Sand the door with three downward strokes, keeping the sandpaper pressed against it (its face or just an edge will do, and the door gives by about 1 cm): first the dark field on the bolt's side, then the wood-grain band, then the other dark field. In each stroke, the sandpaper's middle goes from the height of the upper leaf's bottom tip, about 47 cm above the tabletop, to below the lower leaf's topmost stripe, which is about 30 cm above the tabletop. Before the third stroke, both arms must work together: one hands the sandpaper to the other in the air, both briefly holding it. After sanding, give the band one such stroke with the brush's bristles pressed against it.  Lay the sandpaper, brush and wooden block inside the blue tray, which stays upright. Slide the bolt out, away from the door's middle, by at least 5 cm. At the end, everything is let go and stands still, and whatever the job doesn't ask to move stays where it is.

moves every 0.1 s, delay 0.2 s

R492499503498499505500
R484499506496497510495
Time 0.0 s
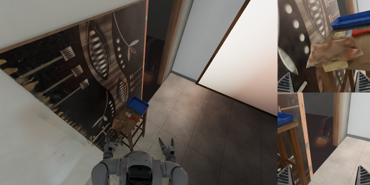C551 R570785335501541591600502497119e531712190 L442780342503536593595528486119e453711187

R468496511493494519482e528534494
R457494515491493527485e576556490
R448492519490491530481
R440494520487488535486e591620544
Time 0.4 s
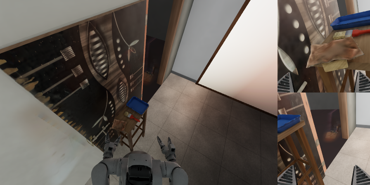C551 R563784338489546588597523500103e538721190 L442780342503536593595528486119e453711187

R428490523485485541479e596625570
R418486525484482546486e599615586
R409480526483479548482e599599596
R406475527482476549488e594583603
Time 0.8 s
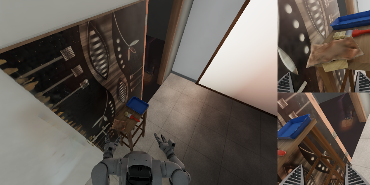C551 R550784344470547583584555500072e560744194 L442780342503536593595528486119e453711187

R411473525482476543486e584566604
R418474523483476537492e570551600
R433478520486479525493e557534591
R453484519491484512500e541520576
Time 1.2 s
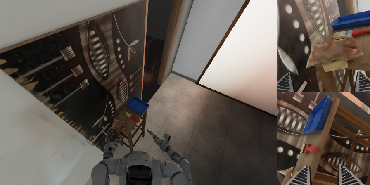C551 R524779351436534568549587502049e581765214 L442780342503536593595528486119e453711187

R468489515496489503500
R471489511497490501500
R471491511497490501496
R471492512498491501500
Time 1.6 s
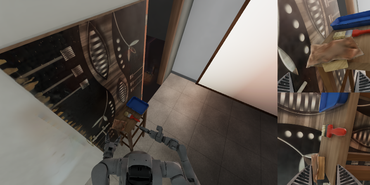C551 R502773356415527545529596498043e598774244 L442780342503536593595528486119e453711187

R470496512498491501500
R470498512497491502500
R472502513497491502500
R472506512498491501500
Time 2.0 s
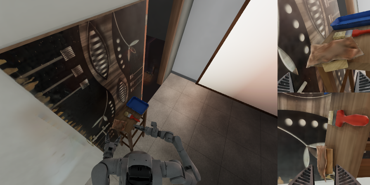C551 R490772359409526533527596496039e600776261 L442780342503536593595528486119e453711187

R474507510498492501500
R477506509498493502500
R488502506500496501500
R497497504
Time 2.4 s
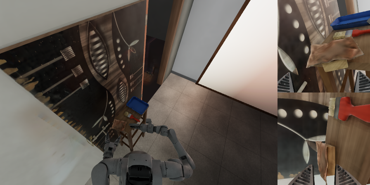C551 R478776362405525519525597494039e596777277 L442780342503536593595528486119e453711187

R499498501
hold
hold
hold
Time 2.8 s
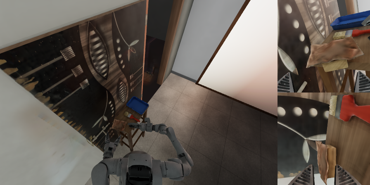C551 R477776363405525518524597495039e594778280 L442780342503536593595528486119e453711187

hold
R490507501
R481514502
R475512503
R473509505
R474503506
R476498507
